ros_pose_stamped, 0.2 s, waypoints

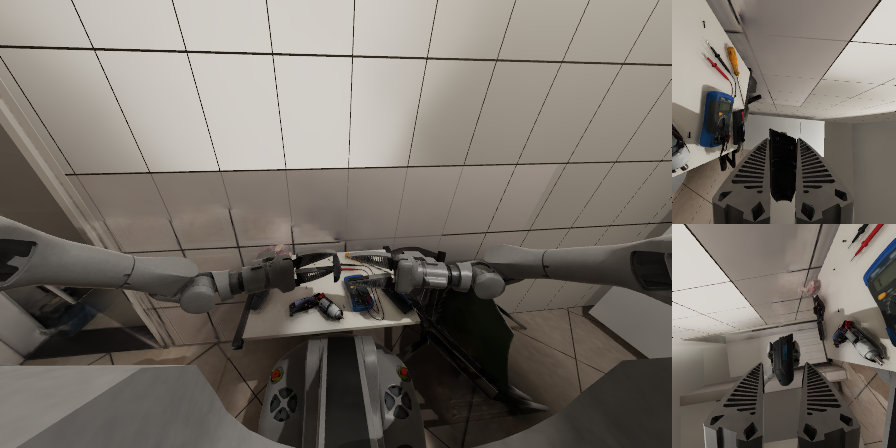R 194 -31 208, 14 99 -2, -16 0 -99, 71. L 230 31 205, 35 -94 -3, 9 0 100, 46. Base. Camera -241 28 607, 86 -2 -50, -2 -100 1
right_pose: {position: {x: 0.1942, y: -0.0310, z: 0.2075}, orientation: {x: -0.707, y: 0.105, z: 0.005, w: 0.700}}
right_gripper: {position: 0.0708}
left_pose: {position: {x: 0.2298, y: 0.0314, z: 0.2052}, orientation: {x: 0.700, y: 0.158, z: 0.092, w: 0.690}}
left_gripper: {position: 0.0459}
base: {forward: 0.0000, left: 0.0000, turn_left: 0.000}

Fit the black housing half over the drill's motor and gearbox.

right_pose: {position: {x: 0.1952, y: -0.0185, z: 0.2073}, orientation: {x: -0.707, y: 0.105, z: 0.007, w: 0.699}}
right_gripper: {position: 0.0724}
left_pose: {position: {x: 0.2296, y: 0.0313, z: 0.2052}, orientation: {x: 0.700, y: 0.158, z: 0.091, w: 0.690}}
left_gripper: {position: 0.0406}
base: {forward: 0.0000, left: -0.0002, turn_left: 0.000}
